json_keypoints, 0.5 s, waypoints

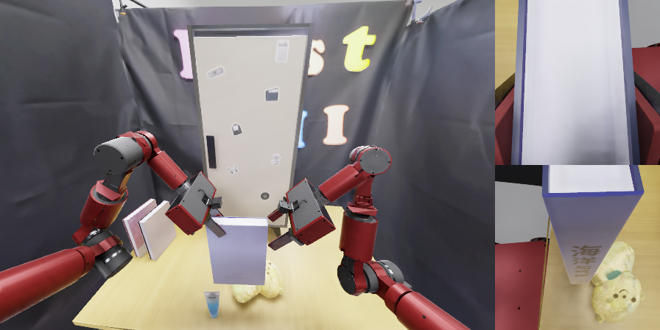R 428 -72 407, 6 67 -74, 100 -9 0, 92. L 440 74 405, -2 -57 -82, -100 4 1, 34. Base. Camera 82 2 755, 91 0 -41, 0 -100 1
{"right": {"points": [420.8, -152.8, 495.6, 372.3, -67.3, 407.0, 483.5, -76.8, 407.3]}, "left": {"points": [442.6, 141.8, 504.1, 412.7, 74.5, 405.6, 466.5, 72.6, 405.3]}, "base": [0.0, 0.0, 0.000]}

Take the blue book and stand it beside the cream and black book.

{"right": {"points": [421.0, -159.0, 499.9, 372.4, -73.5, 411.3, 483.7, -83.1, 411.5]}, "left": {"points": [506.0, 221.9, 466.4, 526.7, 156.4, 367.5, 544.3, 165.9, 366.9]}, "base": [0.0, 0.0, -0.001]}
